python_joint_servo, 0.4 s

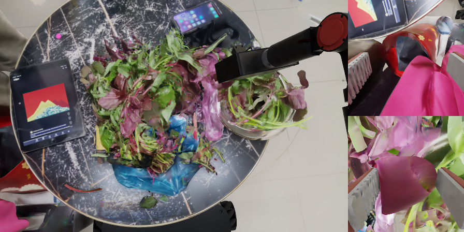R joints 160 -100 -79 -29 -2 84 -9, 611 -163 108, 24 23 -94, 24 -96 -17, 50. L joints -53 91 108 -134 -114 -17 33, 401 411 164, 31 0 -95, -95 -3 -31, 70. Camera 360 18 648, 26 -7 -96, -6 -100 5
right.servo_j([2.788, -1.744, -1.371, -0.513, -0.035, 1.460, -0.162])
right.gripper.move(0.050)
left.servo_j([-0.929, 1.596, 1.889, -2.343, -1.989, -0.303, 0.579])
left.gripper.move(0.070)

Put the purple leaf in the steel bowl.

right.servo_j([2.695, -1.723, -1.465, -0.681, -0.121, 1.583, -0.158])
right.gripper.move(0.048)
left.servo_j([-0.926, 1.605, 1.884, -2.343, -1.996, -0.307, 0.577])
